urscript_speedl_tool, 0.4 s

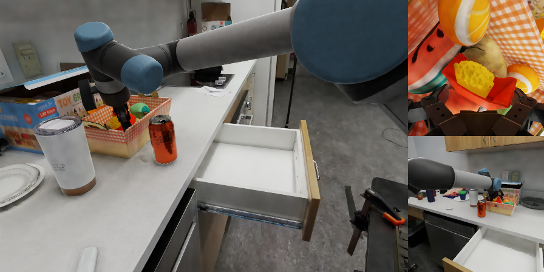R -252 296 659, -6 90 43, -40 -42 82, 85. Camera 359, -2 47 88, 100 4 0

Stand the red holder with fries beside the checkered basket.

speedl(in_tool([0.000, -0.001, -0.001, 0.00, 0.00, 0.00]), a=5)
rq_move(133)
